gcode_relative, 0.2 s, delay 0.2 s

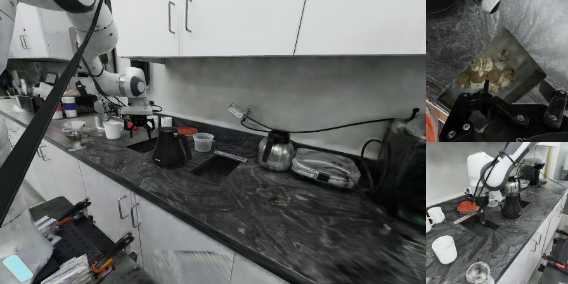R 535 260 53, 0 0 -100, -72 70 0, 88. Camera 12 -497 362, 81 47 -34, 52 -85 7

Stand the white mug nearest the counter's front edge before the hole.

G91 G1 X-3.2 Y23.6 Z27.6 A1.5 B-1.7 C-2.2 S87.7
